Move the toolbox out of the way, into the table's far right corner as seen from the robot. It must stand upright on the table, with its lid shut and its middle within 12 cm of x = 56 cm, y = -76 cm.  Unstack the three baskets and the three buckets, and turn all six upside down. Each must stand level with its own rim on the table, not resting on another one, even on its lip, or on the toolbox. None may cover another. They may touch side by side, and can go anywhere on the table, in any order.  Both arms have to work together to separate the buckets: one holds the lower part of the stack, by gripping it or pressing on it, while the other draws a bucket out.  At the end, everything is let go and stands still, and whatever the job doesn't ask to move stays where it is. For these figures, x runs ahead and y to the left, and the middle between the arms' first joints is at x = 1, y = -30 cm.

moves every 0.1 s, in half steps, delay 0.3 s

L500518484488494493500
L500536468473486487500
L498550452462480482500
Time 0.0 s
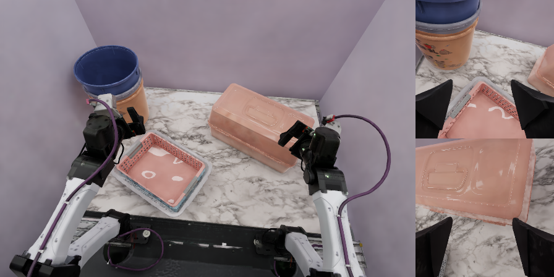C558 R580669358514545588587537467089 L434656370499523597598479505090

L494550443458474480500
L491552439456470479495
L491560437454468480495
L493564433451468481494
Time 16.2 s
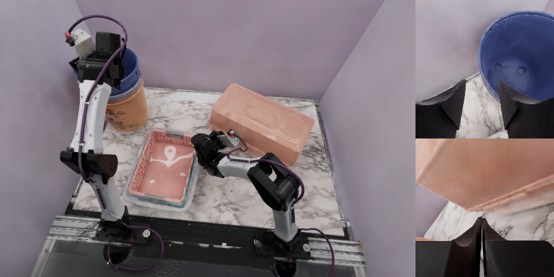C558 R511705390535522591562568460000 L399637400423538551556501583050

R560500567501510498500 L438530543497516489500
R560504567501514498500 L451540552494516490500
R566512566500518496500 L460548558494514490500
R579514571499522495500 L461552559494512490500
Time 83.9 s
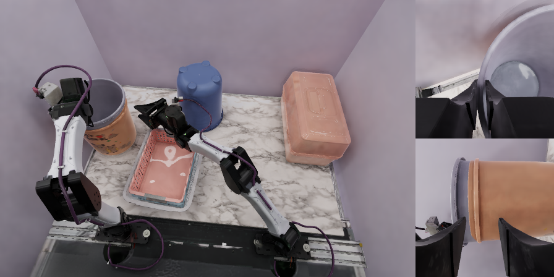C558 R431680398423504564503600497048 L373670373424556533541501591012

L496502502
L496502502
R518496506500502500500 L508502509
R536492514500506500500 L520502514
R551490520500508500500 L527502518
R566470527503510502500 L536502518
R572430528509510508500 L541502517
R572394523514510513500 L546504517
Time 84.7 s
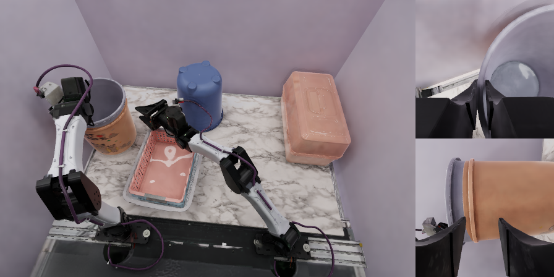C558 R433687399424509565506600493048 L374670375423555532540502592013

R568380519517510515500 L548508521503502495490
R564388517517508515500 L551510523502502492490
R548408509515506514500 L555514525503504490490
R534426506513504510500 L557514526504504489490
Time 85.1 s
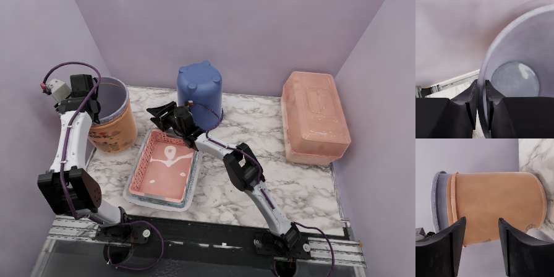C558 R443689404428513568508599490048 L377668377421553530538504592013

R522436501511502509500 L558516524504504489490
R515440495509500508500 L559516525503506488490
R513438494509500508500 L562516525503506488490
R513438494509500508500 L562518525501508487490
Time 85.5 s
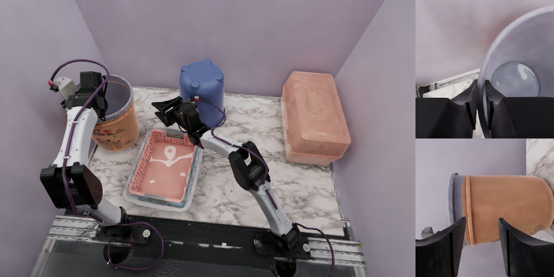C558 R447685406430510570506600492048 L381668379419551530537504593012

R513440494509500508500 L563518523502508485490
R509450496509500508500 L560518521502508485490
R505472496507500504500 L555518516500508484490
L542518508499508486490
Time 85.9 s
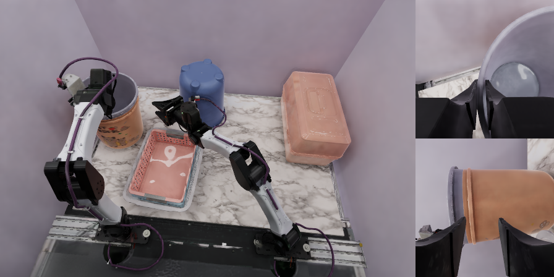C558 R448682406430508571505600493048 L386668382419550529536504593012

R496522500 L530518501499508486490
R496526500496500495500 L524518498499508486490
R496522500 L518518497499508486490
R496520500 L513518494499508486490
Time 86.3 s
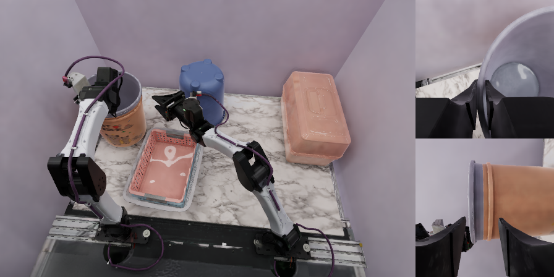C558 R449674405430502571500600498048 L389668384418550529536504593012

R496520500 L513518494499508486490
R496520500 L515516495499510486490
R496520500 L516514496500510488490
R497518501 L519512495500510488490
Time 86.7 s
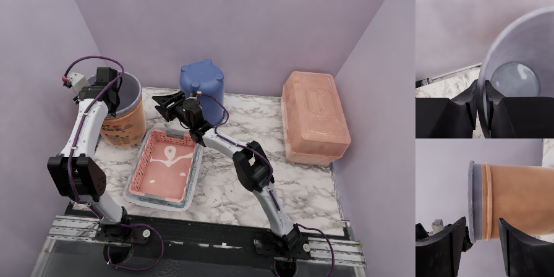C558 R449674405430502571500600498048 L388668384419550529536503593012

R497518501 L521512496500510488490
R498516503 L520512498499510490490
R497514501 L520512498497510489490
R499512502 L519510499497510489490
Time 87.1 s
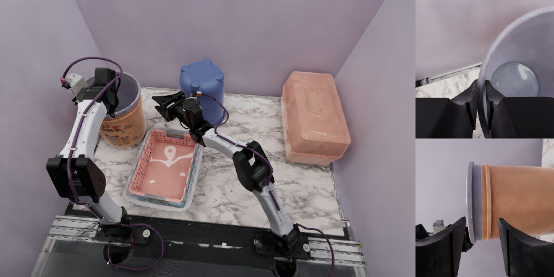C558 R449675405430503571501600497048 L388669383419551529535502593012

R498510503 L519510499497508489490
R498510503 L514508499498506492490
R499510502 L509502496498504496490
R499508502 L505498496
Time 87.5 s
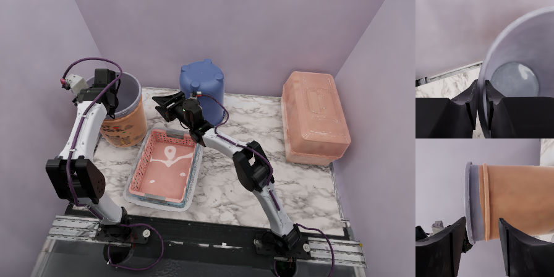C558 R449675405430503571501600497048 L389670384421553532538501593012

R499504502 L504498493
L504498493
L504498493
L503498495
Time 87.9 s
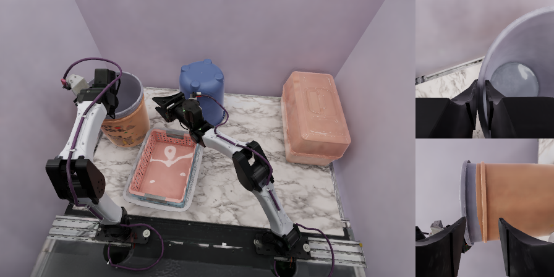C558 R449676405430504571502600496048 L389670384423554533539500592012

R502496501 L501498494
R502494501 L500498496
R500496500 L499498495
R500496500 L499498495
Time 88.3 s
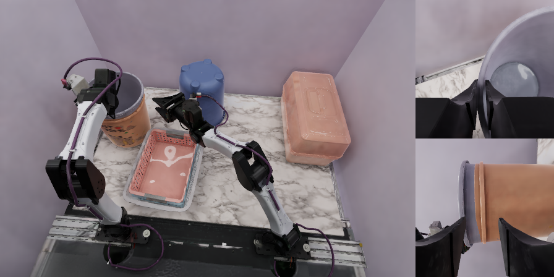C558 R449677406430504571502600496048 L390670384423555533540500592012

R498494499 L498498496
R500496500 L498498496
R500496500 L498498496
R500496500 L498498496
R500496500 L498498496
R486496492502496501500 L498498496
R471498486502494501500 L497498498
R459498479502492501500 L497498498
R447496472502490501500 L497498498
R445492463500488500500 L497498498
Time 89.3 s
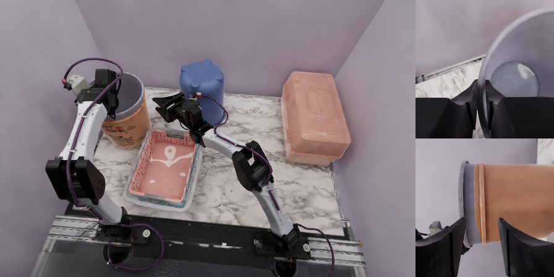C558 R449677406430504571502600496048 L390670384423555533540500592012

R449490461500488500500
R456492460500490500500
R460494461500490500500
R461496459500490500500
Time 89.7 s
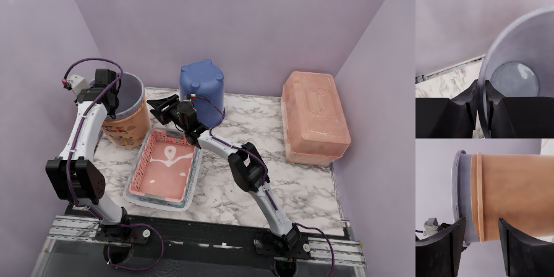C558 R442678402427504568502600497048 L390670384423555533540500592012

R461496459500490500500
R471494470500492500500
R474494473500494500500
R477492475500494500500
